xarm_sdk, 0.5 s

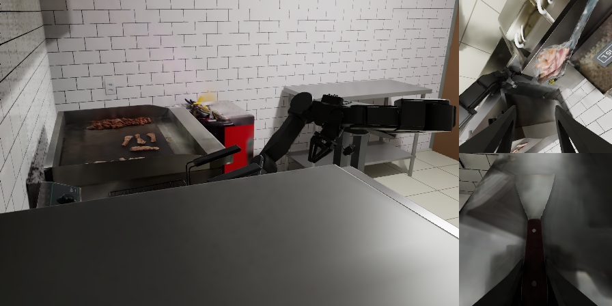R 736 -186 15, 79 -29 -55, -34 -94 1, 24. L 592 168 487, 47 -25 -85, 88 26 40, 44. Base. Camera 1744 897 995, -67 -66 -34, -70 71 0
right.set_servo_cartesian([735.9, -186.3, 14.7, 178.9, -56.8, -18.9])
right.set_gripper_position(204)
left.set_servo_cartesian([592.0, 167.7, 486.6, 154.6, 20.1, 97.3])
left.set_gripper_position(375)
base.move(0.0, 0.0, 0.0)

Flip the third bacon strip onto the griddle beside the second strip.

right.set_servo_cartesian([736.9, -185.2, 12.7, 179.3, -56.7, -19.7])
right.set_gripper_position(0)
left.set_servo_cartesian([592.1, 167.5, 486.4, 154.6, 20.1, 97.4])
left.set_gripper_position(378)
